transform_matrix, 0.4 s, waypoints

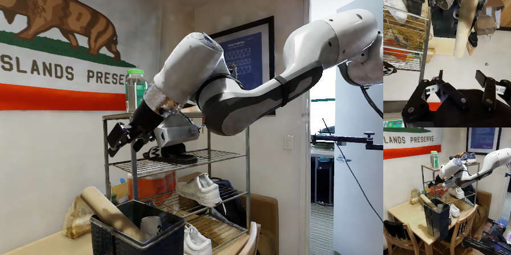R 618 364 523, 74 5 -67, -7 100 -1, 77. Camera 138 710 606, 60 -80 -4, -80 -60 -2
matrix: -0.673 -0.073 0.736 0.618 -0.055 0.997 0.049 0.364 -0.738 -0.007 -0.675 0.523; gripper: 0.077

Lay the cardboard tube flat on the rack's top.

matrix: -0.671 -0.031 0.741 0.628 -0.019 1.000 0.024 0.388 -0.741 0.002 -0.671 0.464; gripper: 0.078
